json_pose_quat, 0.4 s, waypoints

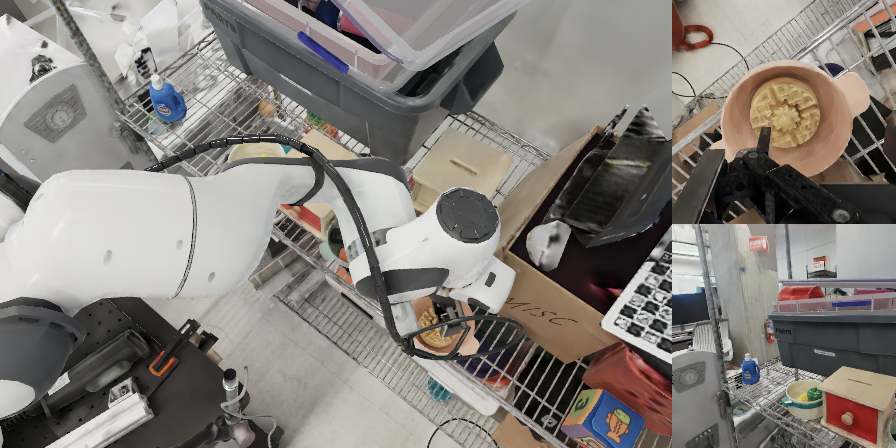R 666 -413 95, 7 -3 -100, 57 82 2, 82. Camera 365 -455 891, 34 30 -89, 64 -77 -1
{"arm": {"position": [0.666, -0.413, 0.095], "rotation": [0.038, 0.300, 0.953, -0.002], "gripper": 0.082}}

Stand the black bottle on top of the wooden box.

{"arm": {"position": [0.706, -0.280, 0.108], "rotation": [-0.036, 0.553, 0.831, 0.044], "gripper": 0.032}}
